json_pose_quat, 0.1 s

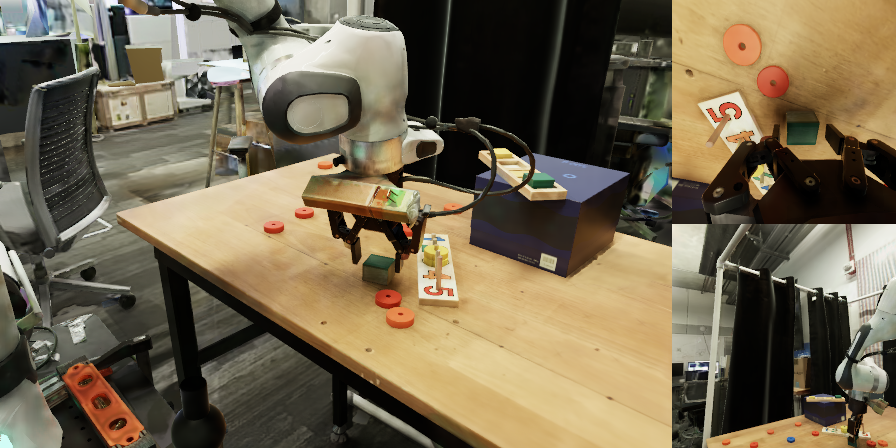R 509 -67 28, 17 10 -98, -46 89 1, 59. Camera 12 -583 397, 58 71 -40, 78 -63 0
{"arm": {"position": [0.509, -0.067, 0.028], "rotation": [0.095, -0.233, 0.967, 0.028], "gripper": 0.059}}

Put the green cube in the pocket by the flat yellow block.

{"arm": {"position": [0.511, -0.068, 0.026], "rotation": [0.099, -0.233, 0.967, 0.023]}}
